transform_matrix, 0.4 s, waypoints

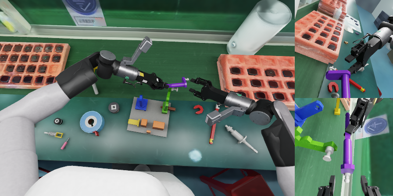R 416 -218 234, 52 77 -36, 48 8 87, 44. L 418 -100 227, -12 -90 -41, -87 -10 48, 12. Camera 142 -32 841, 33 1 -94, 4 -100 0
right matrix: -0.703 0.484 0.522 0.416 0.631 0.084 0.771 -0.218 0.329 0.871 -0.364 0.234; gripper: 0.044
left matrix: 0.479 -0.869 -0.122 0.418 -0.415 -0.102 -0.904 -0.100 0.773 0.484 -0.409 0.227; gripper: 0.012

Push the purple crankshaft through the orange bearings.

right matrix: -0.702 0.476 0.529 0.437 0.634 0.080 0.769 -0.189 0.324 0.876 -0.359 0.221; gripper: 0.046
left matrix: 0.479 -0.869 -0.121 0.417 -0.414 -0.103 -0.904 -0.100 0.774 0.483 -0.409 0.227; gripper: 0.000
